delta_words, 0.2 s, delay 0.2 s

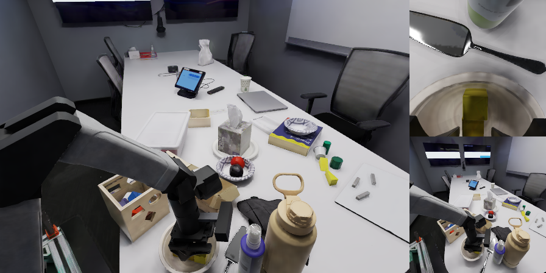R -71 532 296, 20 97 -14, -23 -9 -97, 44. Camera 561, -2 52 85, 100 4 0

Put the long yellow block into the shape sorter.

R right 2 down 5 away 2 ccw 1 tipright 1 close 1
